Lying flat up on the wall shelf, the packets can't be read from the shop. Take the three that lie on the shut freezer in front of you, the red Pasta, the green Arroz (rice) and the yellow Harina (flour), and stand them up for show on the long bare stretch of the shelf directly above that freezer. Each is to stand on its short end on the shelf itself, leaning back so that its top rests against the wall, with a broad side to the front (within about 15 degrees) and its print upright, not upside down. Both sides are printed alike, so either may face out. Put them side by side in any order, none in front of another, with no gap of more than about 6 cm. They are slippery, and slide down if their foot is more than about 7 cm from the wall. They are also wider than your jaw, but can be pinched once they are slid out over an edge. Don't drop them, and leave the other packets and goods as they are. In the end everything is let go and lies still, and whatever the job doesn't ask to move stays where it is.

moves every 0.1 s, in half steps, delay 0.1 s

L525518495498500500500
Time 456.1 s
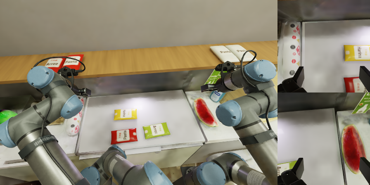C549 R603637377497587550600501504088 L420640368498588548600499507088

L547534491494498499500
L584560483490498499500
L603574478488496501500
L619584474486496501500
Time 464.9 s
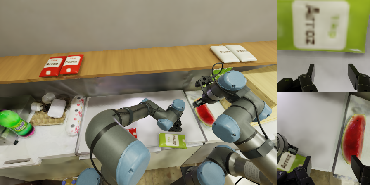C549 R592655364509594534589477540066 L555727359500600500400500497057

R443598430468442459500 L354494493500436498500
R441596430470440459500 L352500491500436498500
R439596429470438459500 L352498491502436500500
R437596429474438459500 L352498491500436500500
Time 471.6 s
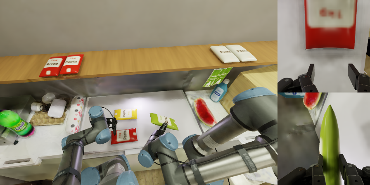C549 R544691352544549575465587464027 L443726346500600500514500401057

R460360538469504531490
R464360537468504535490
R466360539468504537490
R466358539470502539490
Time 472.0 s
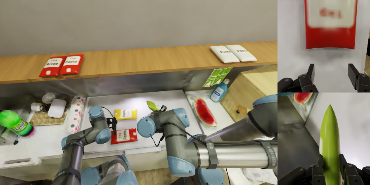C549 R537665359534571562448569449027 L443726346500600500514500401057

R464358539474502542490
R462358540477500544490
R461360542479498546490
R459360546481494548490
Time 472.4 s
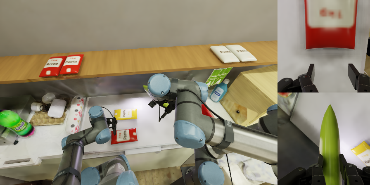C549 R530639366513587548432543440027 L443726346500600500514500401057

R457362546485492549490
R454362552489488549490
R452362553493488548490
R451366561495484548490
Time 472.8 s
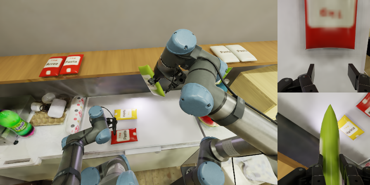C549 R522614375482590539427514433027 L443726346500600500514500401057

R449368563499484546490
R446378577501480546490
R441384584501478544490
R435412604502474542490
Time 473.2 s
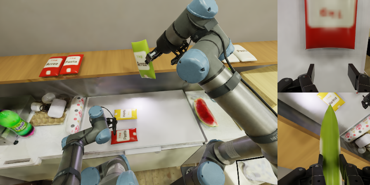C549 R512590388452581534434492426027 L443726346500600500514500401057

R430430613502472540490
R429472627502472534490
R430496630505474529490
R430530632508474521490
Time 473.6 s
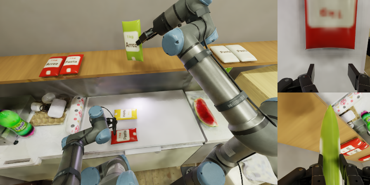C549 R500580409429566524451479415027 L443726346500600500514500401057

R433540628510474519490
R433554626516474516490
R433556622520476516490
R441548601525480513490
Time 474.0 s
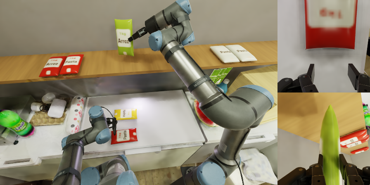C549 R487588432418555517468481407027 L443726346500600500514500401057

R451536581523484510490
R474516542516492506490
R488506519508496503490
hold
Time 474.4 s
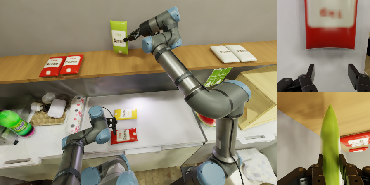C549 R480594445414549515477491403027 L443726346500600500514500401057

R500496500
R500496500
R500496500
hold
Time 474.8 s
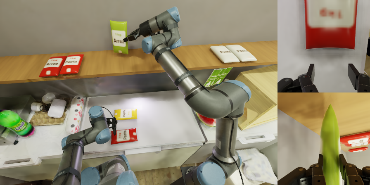C549 R480594445414549516477491403027 L443726346500600500514500401057

hold
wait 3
R497506512498500500490 L500514500
R496512524496500500490 L500528500
R492522543494500501490 L502550496
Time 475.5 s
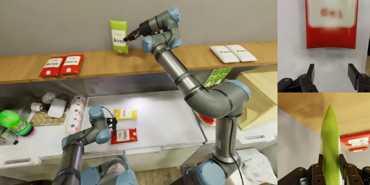C549 R479594446414549515478491403027 L443727346500600500514500401057

R488528553492500501490 L502562496
R489532551492500501490 L506564497
R492532541494500499490 L510558499
R496526522 L516536500
